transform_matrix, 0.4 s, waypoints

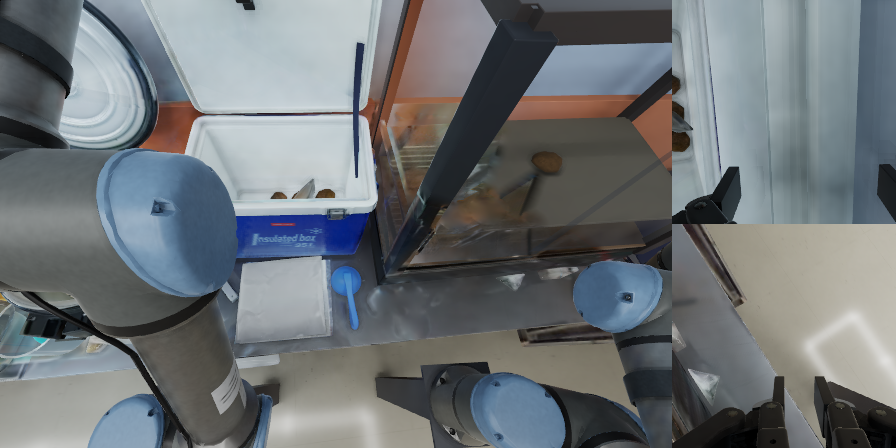R 140 -570 384, -17 -30 -94, -87 50 0, 22. L 770 130 657, 44 0 -90, 90 0 44, 87. Camera 71 -1 942, 47 -5 -88, -5 -100 3
right matrix: -0.470 -0.865 -0.174 0.140 -0.813 0.501 -0.296 -0.570 0.344 0.002 -0.939 0.384; gripper: 0.022
left matrix: 0.000 0.900 0.437 0.770 1.000 -0.001 0.003 0.130 0.003 0.437 -0.900 0.657; gripper: 0.087

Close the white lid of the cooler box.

right matrix: -0.471 -0.865 -0.174 0.140 -0.812 0.502 -0.297 -0.570 0.344 0.002 -0.939 0.384
left matrix: -0.001 0.898 0.439 0.769 1.000 0.001 0.002 0.130 0.001 0.439 -0.898 0.649
